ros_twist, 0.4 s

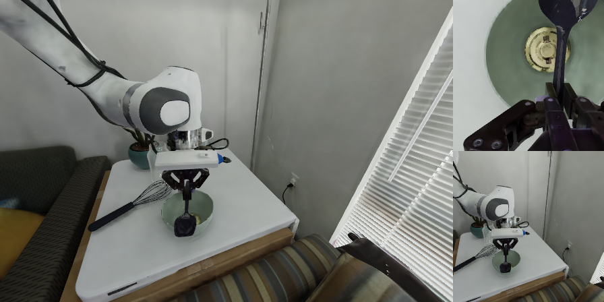R 677 -10 88, -5 -2 -100, -69 73 2, 14. Camera 403 -303 439, 77 46 -45, 53 -84 5

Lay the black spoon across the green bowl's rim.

twist: {linear: {x: -0.001, y: -0.001, z: 0.001}, angular: {x: 0.00, y: 0.00, z: 0.00}}
gripper: {position: 0.000}
